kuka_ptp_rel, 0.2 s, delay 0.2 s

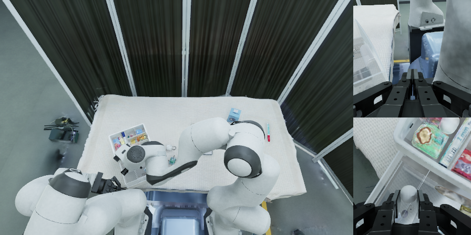R joints -27 21 92 -139 -52 151 4, 224 250 210, 20 29 -93, 82 -57 0, 22. L joints 12 -20 57 -169 -6 98 114, 102 278 163, -10 -89 -44, -99 11 0, 1. Camera -161 -24 1243, 56 3 -83, 3 -100 -2

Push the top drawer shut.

R: PTP_REL {A1 0.04, A2 2.93, A3 0.57, A4 0.83, A5 0.10, A6 -3.33, A7 -5.21}
R: GRIP(0.1)
L: PTP_REL {A1 0.08, A2 0.05, A3 -0.05, A4 0.04, A5 0.03, A6 0.00, A7 -0.01}
L: GRIP(0.2)
